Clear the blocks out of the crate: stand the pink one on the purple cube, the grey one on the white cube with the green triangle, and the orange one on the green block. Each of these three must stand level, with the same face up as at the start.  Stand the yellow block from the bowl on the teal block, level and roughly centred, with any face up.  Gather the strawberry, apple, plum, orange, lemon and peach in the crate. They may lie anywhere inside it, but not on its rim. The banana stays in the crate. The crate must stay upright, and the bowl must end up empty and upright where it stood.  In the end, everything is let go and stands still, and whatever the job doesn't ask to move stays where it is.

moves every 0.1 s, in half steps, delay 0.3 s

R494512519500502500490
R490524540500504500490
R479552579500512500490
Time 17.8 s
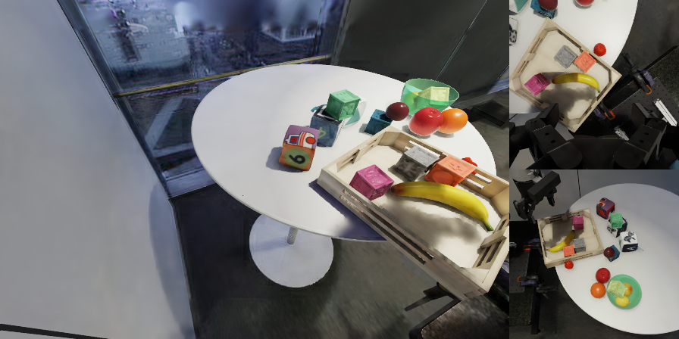C547 R616512316499600501596501471085

R469578610500518500490
R460602637500526500500
R456618654498532501500
R454632661497538499500
R453638663497542499500
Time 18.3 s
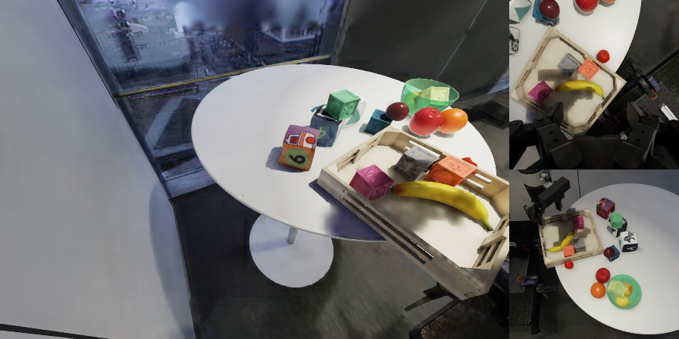C547 R614517324499600501595501468075

R454646661497544499500
R455650658499544498500
R457658651499544498500
R457664647499542498500
R462672630500538500500
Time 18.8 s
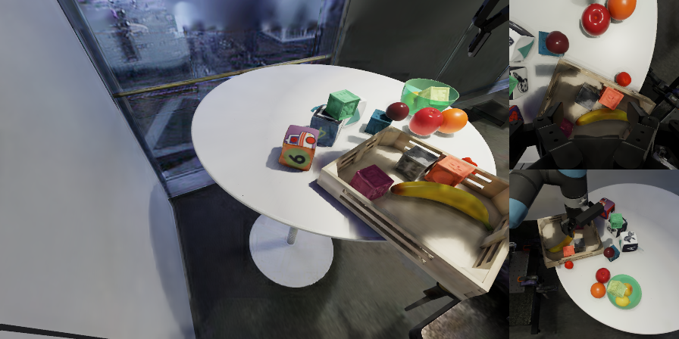C547 R608536348499600500586501450075

R466680618500534500500
R474666585500526500500
R481648557498520501500
R489618532498512501500
R493592515498506501500
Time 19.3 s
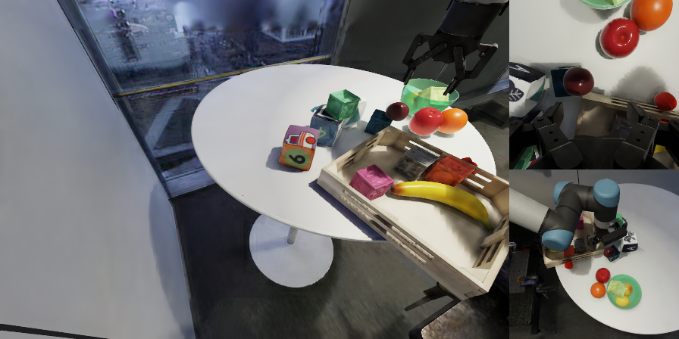C547 R602560370500600500574500433075

R495562504498504501490
R497542499497502499490
R499526496497500499479
R498516494497500499479
R498508494500500500460
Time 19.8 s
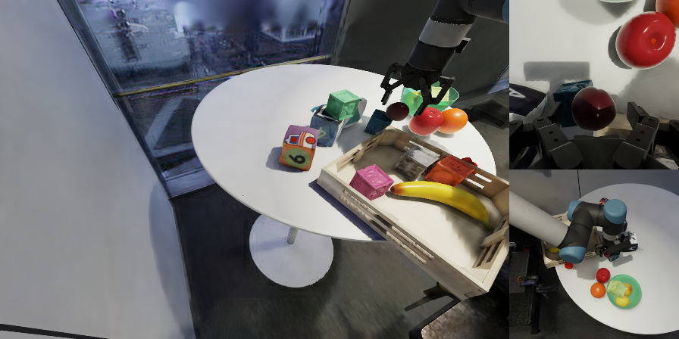C547 R601576376500600500569500428075

R498504494500500500460
R498500494500500500460
R499496496500500500460
R499476492500500500460
R498456488500500500460
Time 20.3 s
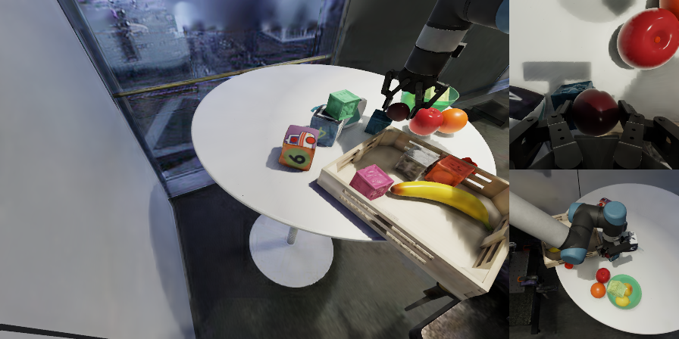C547 R600578376500600500569500428053

R493440471500500500460
R487432456
R485440450
R486454447
R489470459
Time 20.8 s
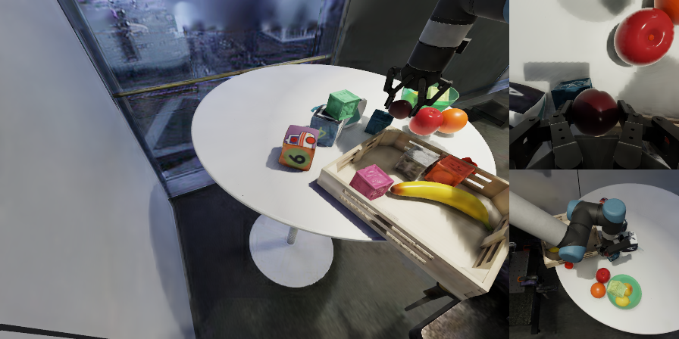C547 R600575374500600500569500428051

R493482471
R495490482
R498494488
R499496492
R500496494
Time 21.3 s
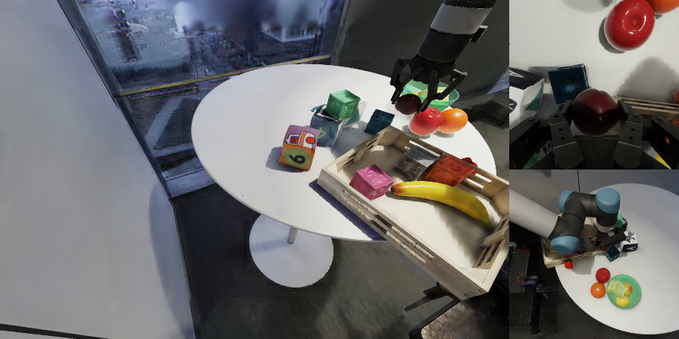C547 R598569368500600500569500428051

R500498496
hold
hold
hold
hold
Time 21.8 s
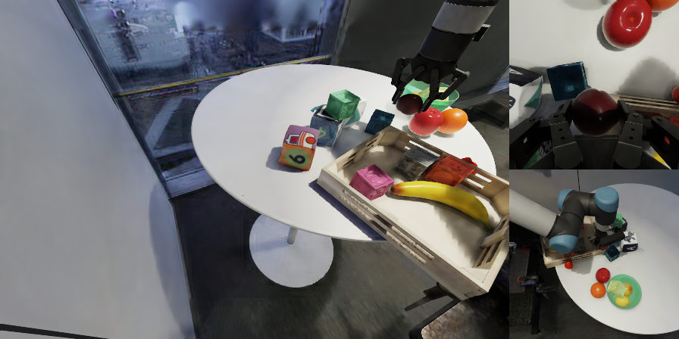C547 R598568367500600500569500428051

hold
R494496479
R488490457
R475494411
R464498371
R454508335
R450516313
R447524300
R445530294
